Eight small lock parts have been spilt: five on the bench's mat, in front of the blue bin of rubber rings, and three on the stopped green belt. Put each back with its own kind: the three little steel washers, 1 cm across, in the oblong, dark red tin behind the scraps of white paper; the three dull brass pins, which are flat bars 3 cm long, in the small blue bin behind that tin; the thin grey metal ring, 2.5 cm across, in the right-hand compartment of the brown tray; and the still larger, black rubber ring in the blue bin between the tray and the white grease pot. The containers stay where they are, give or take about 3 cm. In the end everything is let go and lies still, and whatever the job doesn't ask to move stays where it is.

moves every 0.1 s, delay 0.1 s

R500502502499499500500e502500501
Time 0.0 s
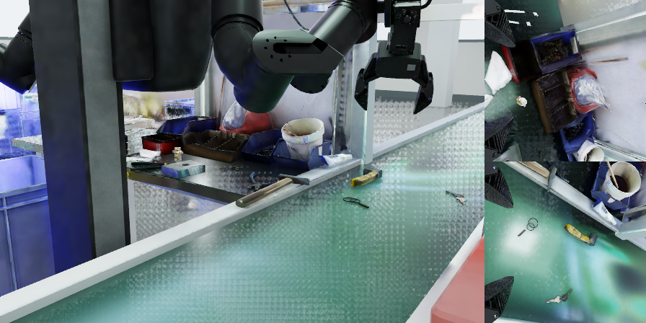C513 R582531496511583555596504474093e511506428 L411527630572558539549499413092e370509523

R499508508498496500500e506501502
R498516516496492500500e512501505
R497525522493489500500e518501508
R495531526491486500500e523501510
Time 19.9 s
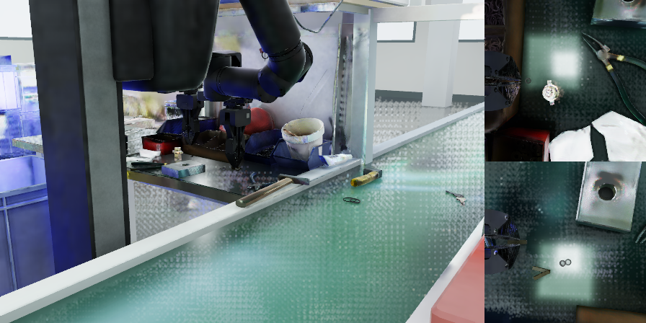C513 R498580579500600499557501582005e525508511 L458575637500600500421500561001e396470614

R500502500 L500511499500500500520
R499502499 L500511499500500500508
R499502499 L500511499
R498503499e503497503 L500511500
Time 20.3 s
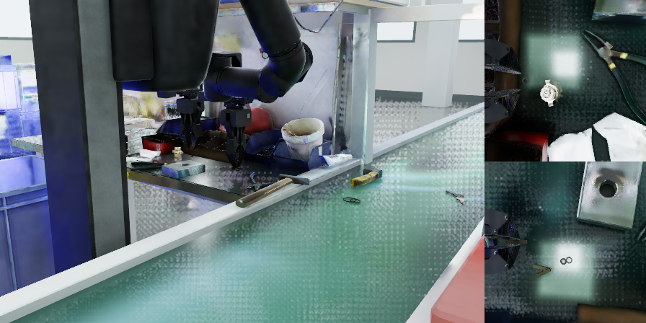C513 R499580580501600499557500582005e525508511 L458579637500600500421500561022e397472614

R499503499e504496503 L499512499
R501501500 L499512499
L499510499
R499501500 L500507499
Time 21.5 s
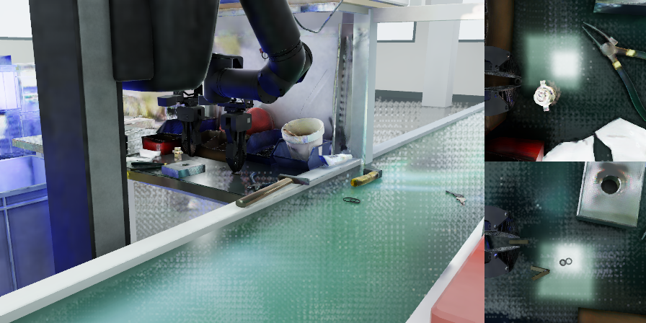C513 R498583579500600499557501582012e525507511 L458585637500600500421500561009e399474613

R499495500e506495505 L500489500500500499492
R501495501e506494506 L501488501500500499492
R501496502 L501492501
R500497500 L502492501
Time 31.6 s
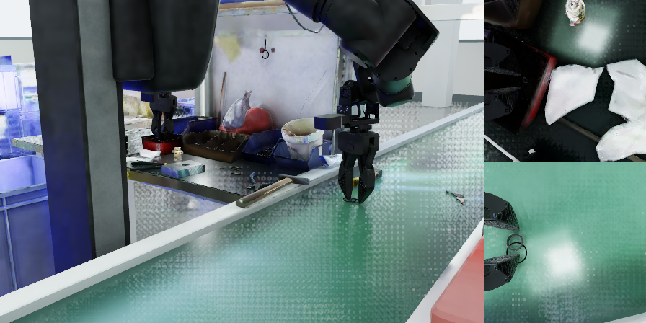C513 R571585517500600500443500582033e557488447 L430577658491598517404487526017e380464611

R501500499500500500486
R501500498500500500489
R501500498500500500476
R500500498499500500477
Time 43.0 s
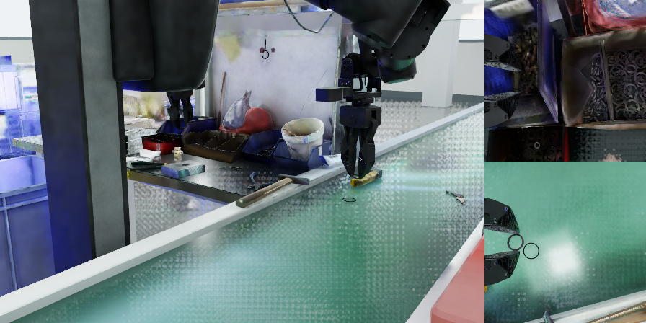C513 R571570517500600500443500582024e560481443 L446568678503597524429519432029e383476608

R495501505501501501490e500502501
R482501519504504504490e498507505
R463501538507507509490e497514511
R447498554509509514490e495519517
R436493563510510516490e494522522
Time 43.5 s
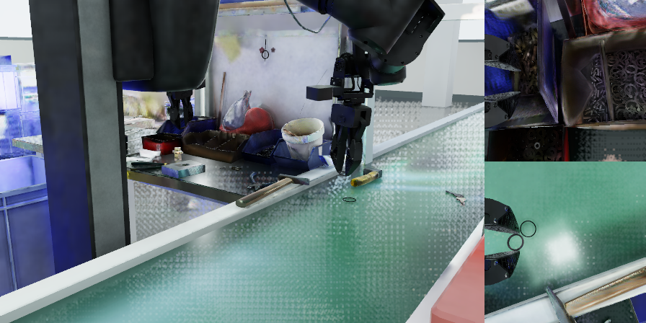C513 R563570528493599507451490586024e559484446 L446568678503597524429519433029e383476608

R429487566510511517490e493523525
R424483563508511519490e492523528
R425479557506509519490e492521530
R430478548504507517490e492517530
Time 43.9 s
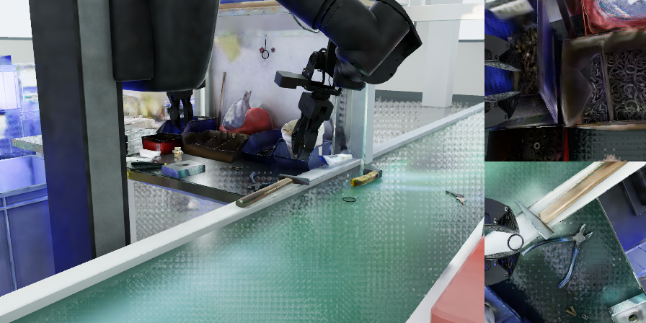C513 R536564554471593523472469591024e557493456 L446568678503597524429519433029e383476608

R440479538502505514490e493513527
R453483526501503511490e495509521
R471489515500502506490e497505513
R488496505e498502505
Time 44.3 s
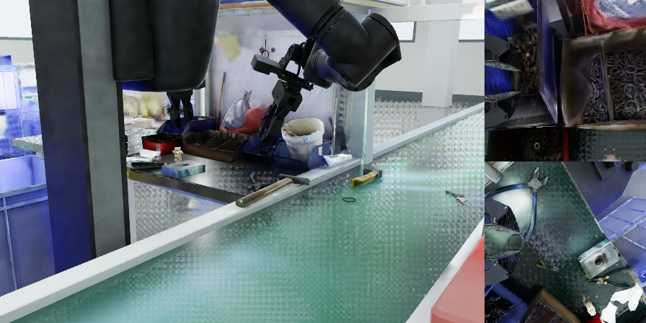C513 R515557569457586529485462591024e555498465 L446568678503597524429519433029e383476608

R496499501
hold
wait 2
R496500506501502502490e498502503
R488499523502507507490e495505511
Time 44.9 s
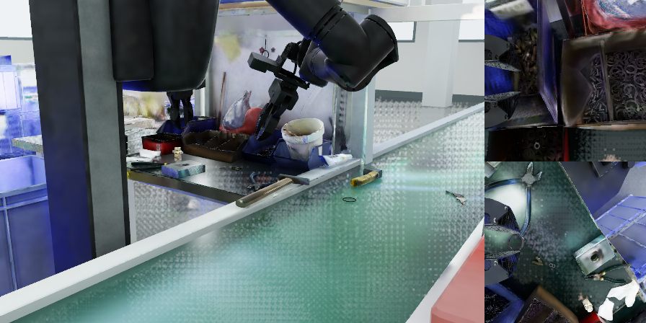C513 R513556570456585529486461591024e554499467 L446568678503597524429519433029e383476608

R479499544503514513490e491510522
R474500562503519516490e487512533
R473503573502523517490e483513541
R474507577501525516490e479511547
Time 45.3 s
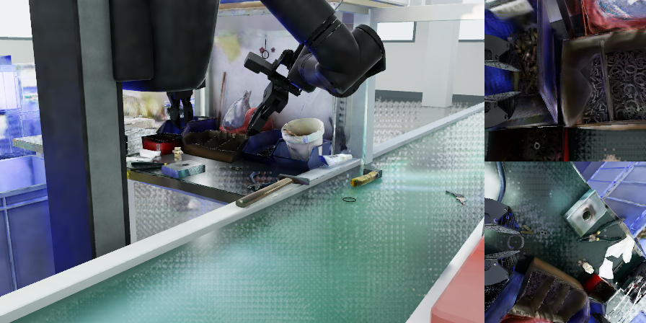C513 R506555591450574544515457589024e550502477 L446568678503597524429519433029e383476608

R477513574499526512490e476508550
R481519567497526507490e474504550
R484523556496523503490e474500549
R488524543496519499490e475496544
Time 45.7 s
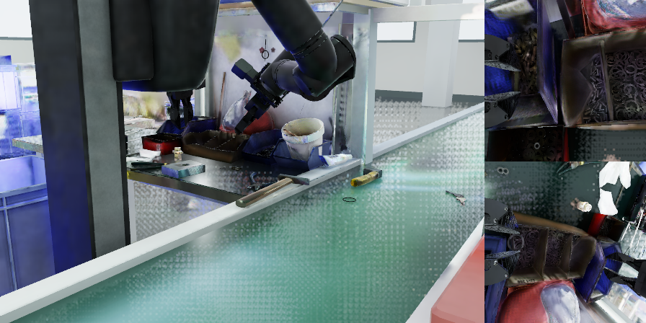C513 R499561621460567562554463575024e542505496 L446568678503597524429519433029e383476608

R494522531495516496490e478494536
R496516520496512495490e482494528
R498509511498507496490e489496516
R500504503e496498506
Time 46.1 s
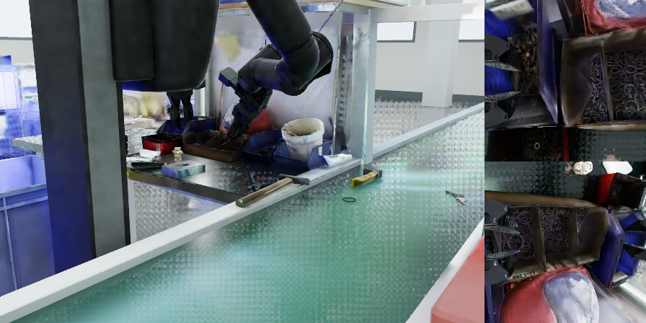C513 R497569632476572565567464565024e534504510 L446568678503597524429519433029e383476608

R502502501
R502501500
R502501500
hold
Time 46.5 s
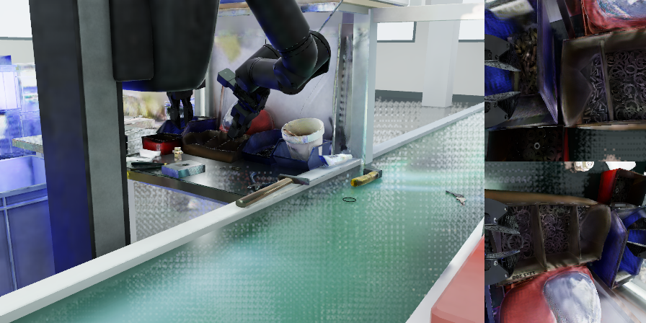C513 R497569633478573565568464564024e533503511 L446568678503597524429519433029e384476608

hold
R499505503 L500505501
R498508506 L500510502
R496509508 L499513502
R497508509 L498513501
R499505505 L498509500
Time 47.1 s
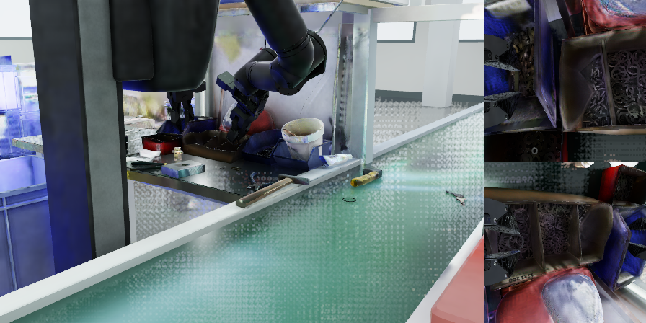C513 R496572635478573565568464564024e531503513 L447571679504597524429519433029e385477609

R499505505e501494507 L499508500
R499505506e500493508 L499509501
R499505506 L499510501
R499503503500499500514 L498506500499500500514
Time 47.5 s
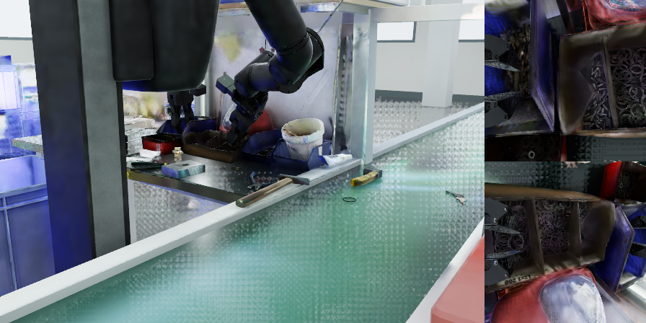C513 R496574637478573565568464564024e530501516 L447574680504597524429519433029e387478609

R499500500500499500509 L499502499499500500508
R501496497500500500507 L498496498500500500505
R502493494 L498491497
R502491492e514496495 L498488497
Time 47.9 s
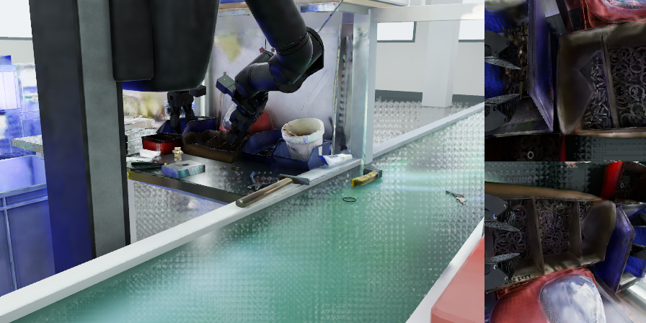C513 R496574637478573565568464564031e531501516 L447574680504597524428519433035e387478608

R502491492e514495495 L498488497
R503490493501499499514 L499488497499500500488
R502489493501499500514 L499487498500500500488
R501494495500500500511 L500491499500500500490
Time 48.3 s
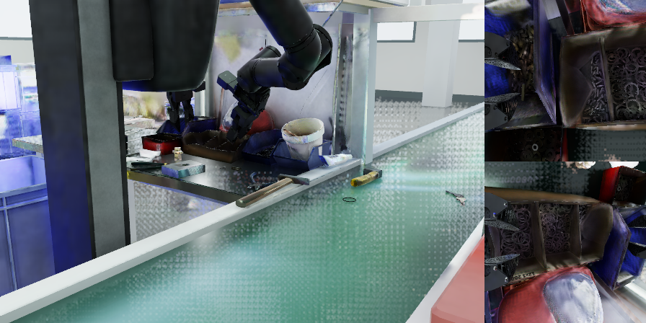C513 R497570634478573565568464564037e535500514 L446570678503597523428519433030e384477608

R500498499500500500505 L499496500
R498499500
R498498501
R499499500
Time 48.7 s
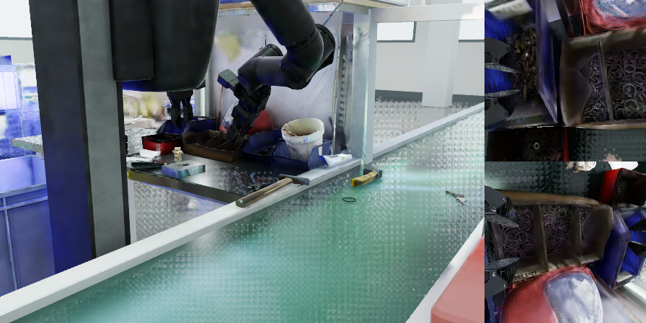C513 R498570633478573565567463564045e537500512 L446568678503597523428518433024e383476609

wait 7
R500498500500500502500e501501498
R500491498501498505500e504504491
R503482494503496508500e508508481
R511473490505495511500e512511470
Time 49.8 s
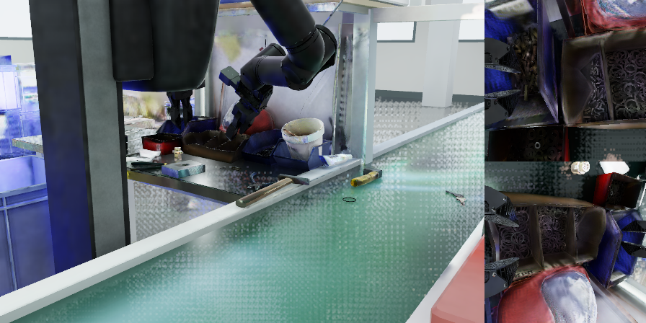C513 R497566632472570565567466565045e538501510 L446568678503597523428518433024e383476609

R521466484507494511500e515511462
R533460476509492507500e517510454
R543459465510490503500e517508449
R550462454509489497500e517504445
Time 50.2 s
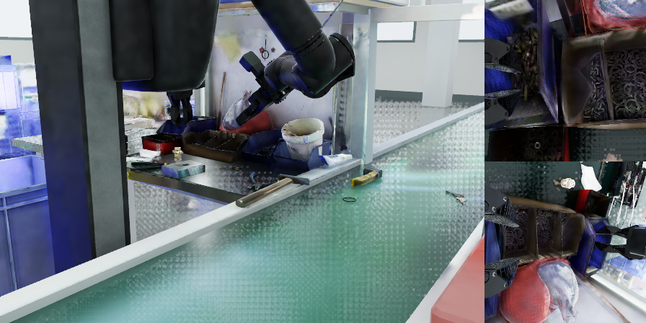C513 R505551624456558568562465570045e543505494 L446568678503597523428518433024e383476609

R555469445507488491500e515500445
R552474439505487486500e514496447
R551483436502487482500e512492450
R545489439500488481500e510489456
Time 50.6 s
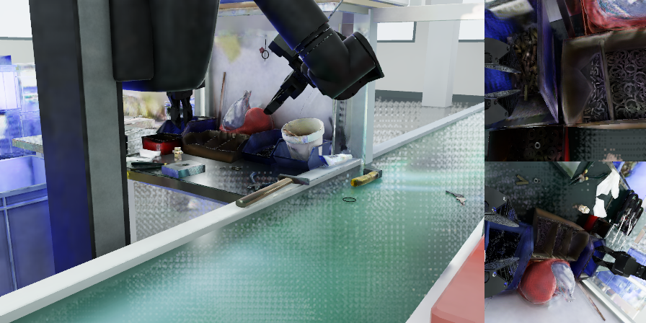C513 R524539600451560563540451577045e549504473 L446568678503597523428518433024e383476609

R539493447499490482500e508489464
R529496458498493485500e506490473
R518499474498496491500e503494484
R507500490499498496500e501498494
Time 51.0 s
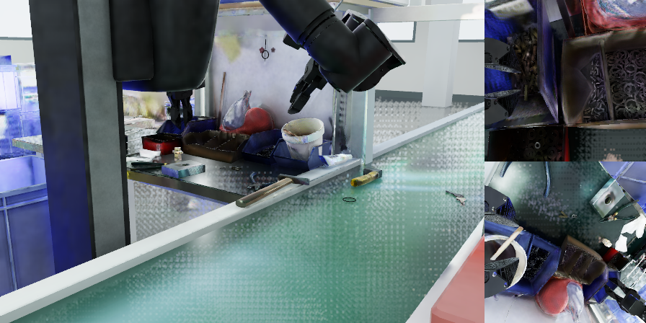C513 R537536580459573555517447583045e551500460 L446568678503597523428518433024e383476609

R501500498
hold
hold
hold
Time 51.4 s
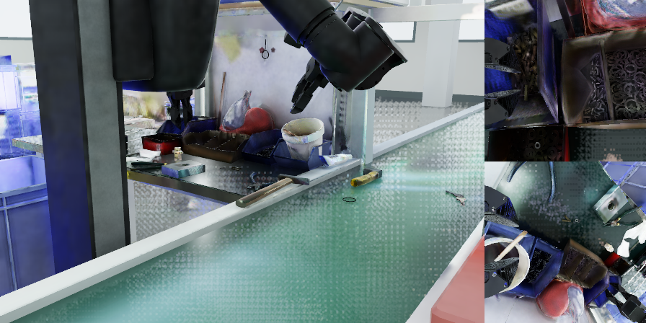C513 R538536578460574554515447583045e551500458 L446568678503597523428518433024e383476609

hold
R508516490495502498500e500499495
R528550464485507492500e500495483
R549584427472511485500e501489469
R560596395464512480500e502483462
R561582382464511479500e502479463
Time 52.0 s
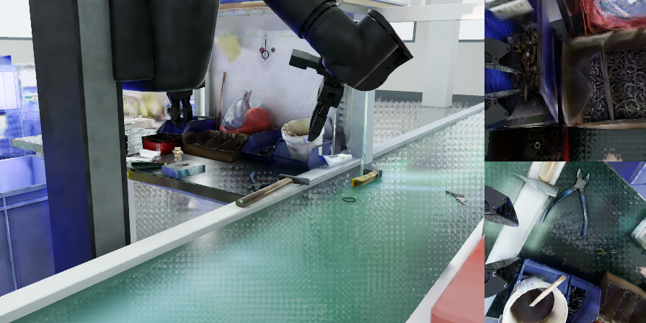C513 R553559558478591535519469593045e551497451 L446568678503597523428518433024e383476609

R551558392470508482500e502480469
R531532428481505489500e501486481
R511513468492502496500e500494492
R501503492
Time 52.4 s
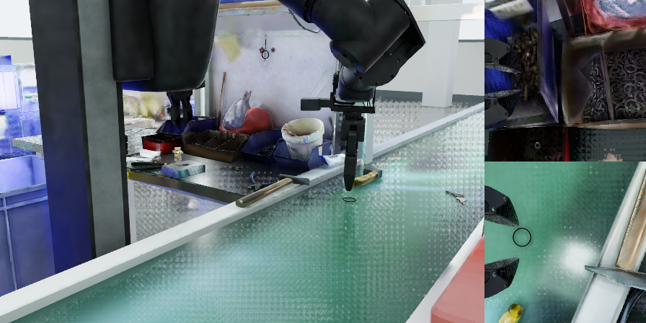C513 R569579522500600501526499597045e552490440 L446568678503597523428518433024e383476609

hold
hold
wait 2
L500499495500500502500e500501499
L499495483499499507500e500505498
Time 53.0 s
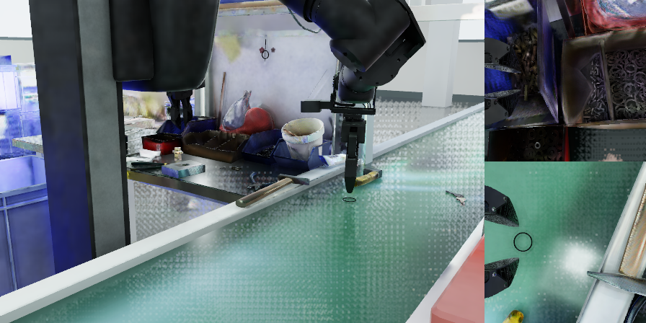C513 R569579520500600500526500596045e552490439 L446568678503597523428518433024e383476608

L501489468499497511500e501509496
L508481456499496511500e502512495
L513476450498495507500e501512495
L514476454498494503500e501510495
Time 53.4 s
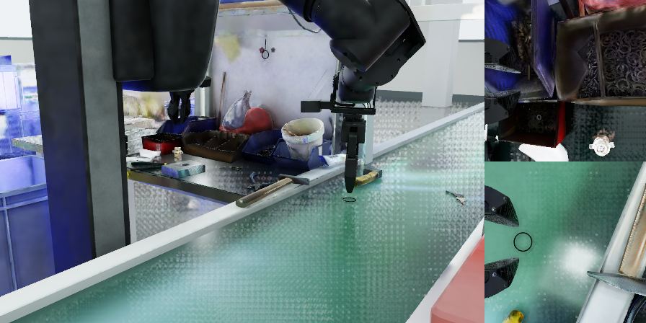C513 R569579520500600500526500597045e552490439 L444561666486596522431506428024e383479607

L511484469499496501500e501507496
L507494485e501504498
L503500495
L501501498
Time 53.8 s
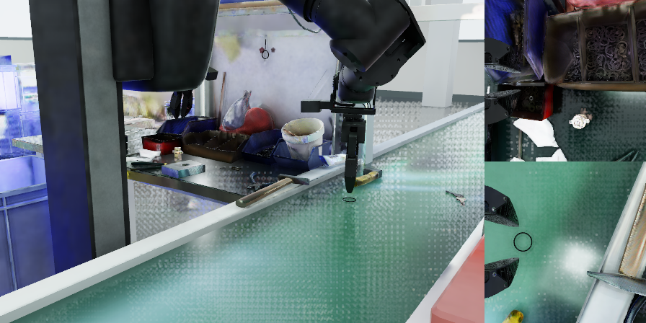C513 R569579520500600500526500597045e552490439 L446555656482596520435504424024e384481606

L501501499
L501501499
L501501499
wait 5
L506504495e503504499
L519516482499499498500e513516496
L536531461496497497500e525530491
L551541441494496496500e537542484
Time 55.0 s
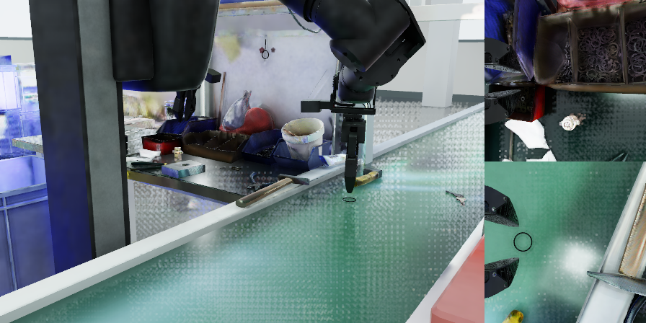C513 R569579520500600500526500597045e552490439 L451559651484597520436505423024e388486604

L562544425493495494500e544547476
L565542412491494492500e546548467
L562533408490494491500e543543461
L555523412490494491500e538535460
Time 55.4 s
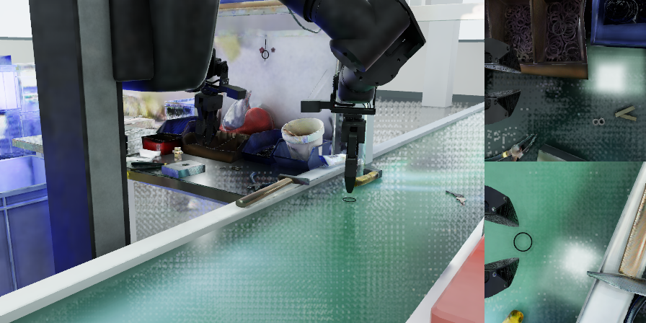C513 R569579520500600500526500597045e552490439 L474574621492599510444504417024e403503594

L543514428492494493500e531525466
L526508454495496496500e520514477
L510504480497499499500e508506490
L501502496
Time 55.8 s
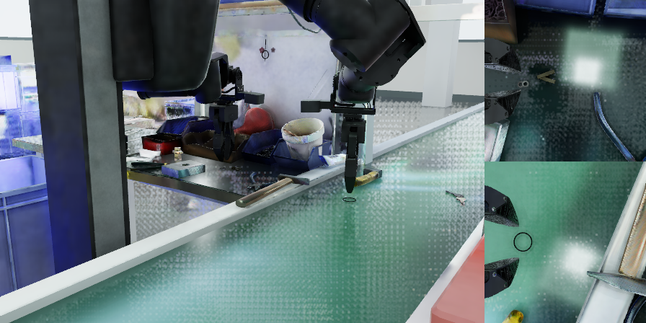C513 R569579520500600500526500597045e552490439 L488579596500600501449501414024e414512582

hold
hold
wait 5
R500505500 L499504499500495500500
R500509499 L499508498500490500500
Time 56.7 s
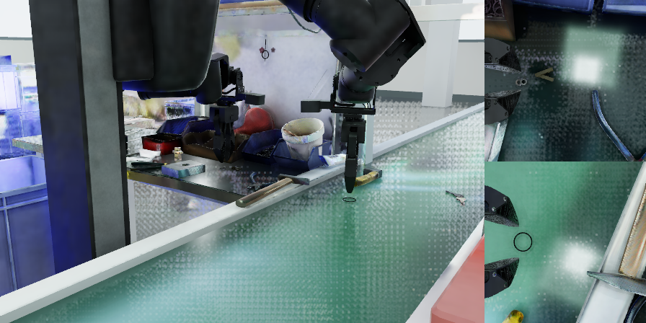C513 R569579520500600500526500597045e552490439 L488580596500600500451500413024e414513581

R499512499 L498510497500488500500
R499511499 L499510498500488500500
R499510500 L499509499500493500500
R500508501 L500508500
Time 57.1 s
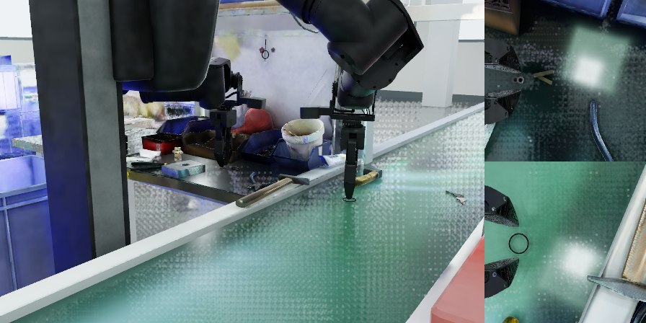C513 R569583520500600500526500597045e551491440 L488583595500600500464500407024e417514578

R500505501 L499505500
R501503501 L499503500
R501502501 L500502500
R501501501
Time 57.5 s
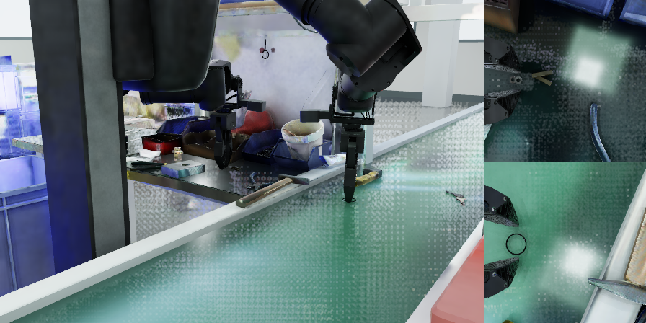C513 R569585520500600500526500597045e550492440 L488585596500600500465500406024e417515577

R500501502500500500494 L500501500500500500476e500498505
R500501502500500500494 L500501500500500500476e500498505
R500500501500500500495 L498501499500500500484
L498501499500500500491
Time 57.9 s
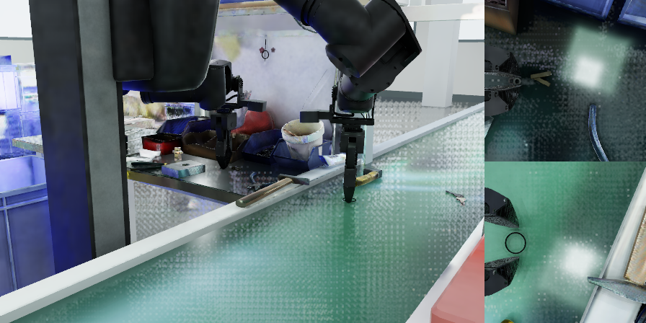C513 R569585520500600500526500597041e550492441 L488585596500600500465500406009e417514578

L499501500500500500491
L499501500500500500491
hold
R500500500500500500493
R500500500500500500493
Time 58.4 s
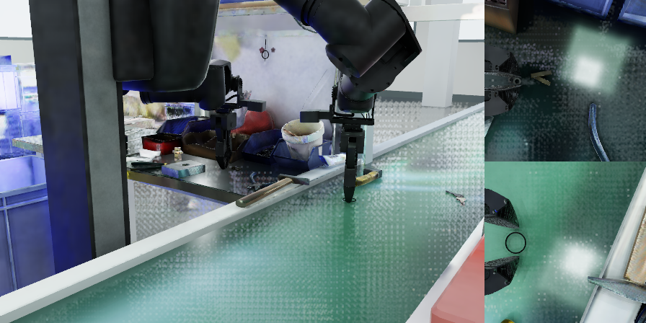C513 R569585520500600500526500597039e550492441 L488585595501600500465500406009e417514578

R500500499500500500494
hold
hold
hold
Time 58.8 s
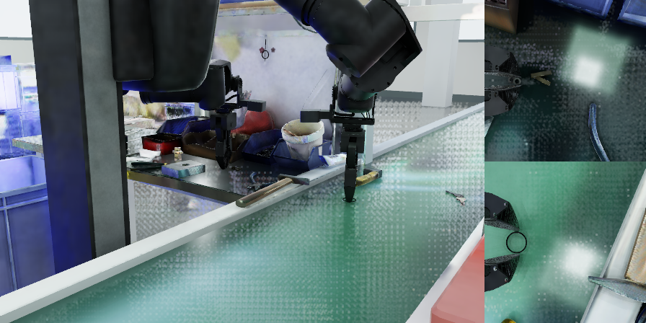C513 R569585520500600500526500597034e550492441 L488585595501600500465500406009e417514578

hold
R499500500500500500492
R499500500500500500492
R500500500500500500488
R500500499500500500491
R500496499500500500493 L499500500
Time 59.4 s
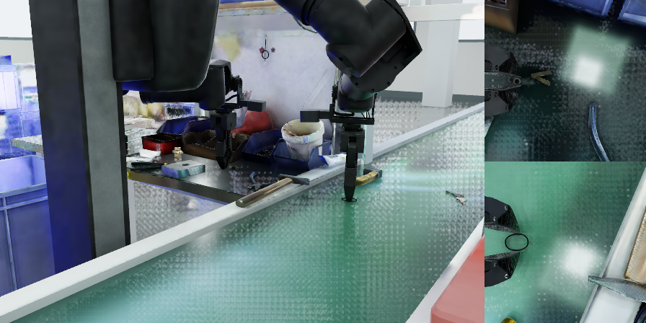C513 R569585520500600500526500597025e550492440 L488585595501600500465500406009e417514578

R500492499 L499499500
R500488501 L499498500
R501487503 L500497500
R501487502 L501496501
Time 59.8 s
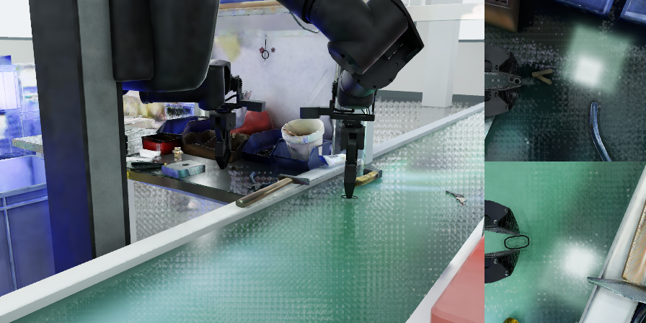C513 R569582520500600500526500597021e551491439 L487585595500600500465500406009e417514578

R501487502 L502495502
R501487502 L503495503
R501488502 L503495502
R502492502 L502496502
